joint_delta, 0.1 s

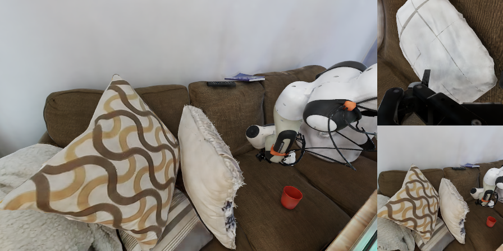R joints 20 85 -32 -88 -29 157 41, 562 -219 51, -1 -69 -72, -2 72 -69, 88. Camera 138 671 791, 69 -45 -56, -51 -86 6

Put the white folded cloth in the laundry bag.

R481519506529502514495501
